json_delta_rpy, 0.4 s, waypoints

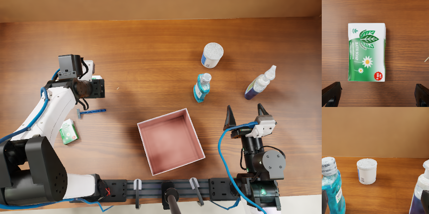R 246 -243 189, 100 3 -2, 3 -100 2, 96. L 369 288 78, 40 3 -92, 3 -100 -2, 76. Camera 64 29 787, 30 -1 -95, -1 -100 0

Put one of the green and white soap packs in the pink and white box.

{"left": {"position": {"x": 18.7, "y": 9.3, "z": 1.1}, "rotation": {"roll": 2.1, "pitch": 2.3, "yaw": 0.3}}}
